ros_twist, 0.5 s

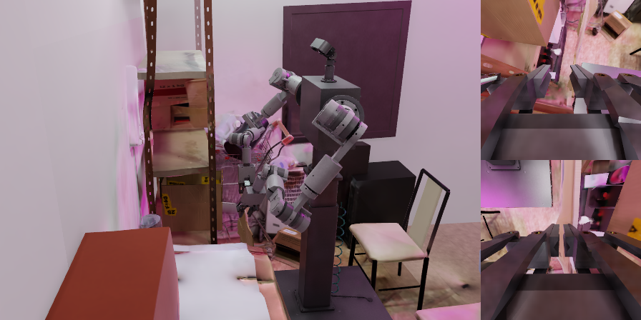R 258 -330 53, 1 -1 -100, 100 -1 1, 6. L 300 -31 120, 19 -51 -84, -98 -20 -10, 31. Camera 514 1774 1060, -10 -93 -34, -99 11 0

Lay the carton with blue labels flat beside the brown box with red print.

right_twist: {linear: {x: 0.000, y: 0.000, z: 0.000}, angular: {x: 0.00, y: 0.00, z: 0.00}}
right_gripper: {position: 0.000}
left_twist: {linear: {x: -0.074, y: -0.088, z: 0.019}, angular: {x: -0.10, y: 0.17, z: -0.35}}
left_gripper: {position: 0.032}
